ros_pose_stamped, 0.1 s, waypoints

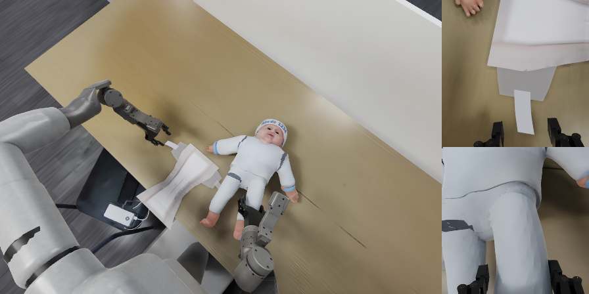R 337 -6 173, 51 30 -81, 23 -95 -20, 59. L 310 417 63, 14 -60 -79, -97 -24 0, 45. Camera 246 53 937, 21 18 -96, 67 -74 0
right_pose: {position: {x: 0.3371, y: -0.0059, z: 0.1731}, orientation: {x: -0.947, y: -0.084, z: -0.281, w: 0.132}}
right_gripper: {position: 0.0592}
left_pose: {position: {x: 0.3105, y: 0.4174, z: 0.0626}, orientation: {x: 0.745, y: -0.583, z: 0.255, w: 0.202}}
left_gripper: {position: 0.0450}

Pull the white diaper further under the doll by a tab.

right_pose: {position: {x: 0.3369, y: -0.0061, z: 0.1729}, orientation: {x: -0.946, y: -0.091, z: -0.279, w: 0.134}}
right_gripper: {position: 0.0191}
left_pose: {position: {x: 0.3115, y: 0.4145, z: 0.0493}, orientation: {x: 0.747, y: -0.580, z: 0.257, w: 0.201}}
left_gripper: {position: 0.0440}
